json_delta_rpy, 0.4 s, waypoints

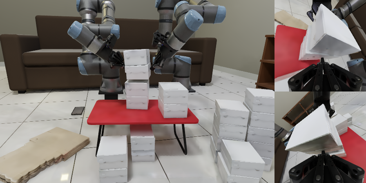R 266 -161 423, -14 78 -61, 83 -24 -50, 0. L 306 -27 426, -55 -41 -73, -83 23 50, 1. Camera 1203 -216 569, -95 12 -28, 12 99 1

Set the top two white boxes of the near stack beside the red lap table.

{"right": {"position": {"x": 11.3, "y": -2.2, "z": 3.5}, "rotation": {"roll": 0.2, "pitch": -0.1, "yaw": 0.0}}, "left": {"position": {"x": 9.9, "y": -5.3, "z": 4.4}, "rotation": {"roll": -0.1, "pitch": 0.0, "yaw": 0.4}, "grip": 0.00}}
